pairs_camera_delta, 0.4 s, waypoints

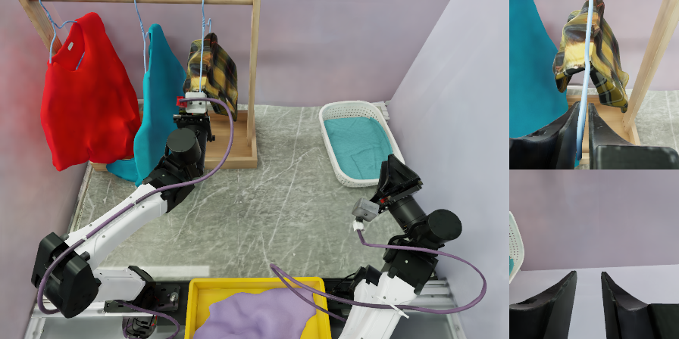R 305 -14 731, -44 -81 40, 8 -47 -88, 29. L -139 -150 811, 1 -89 46, 100 2 3, 8. Camera 974, 4 -53 -85

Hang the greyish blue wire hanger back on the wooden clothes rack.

R: position x=+0 y=+0 z=+0 rotation rx=-0.1 ry=+0.0 rz=-0.1 grip=+1 | L: position x=+1 y=+0 z=+0 rotation rx=+0.2 ry=-0.3 rz=+0.6 grip=+27
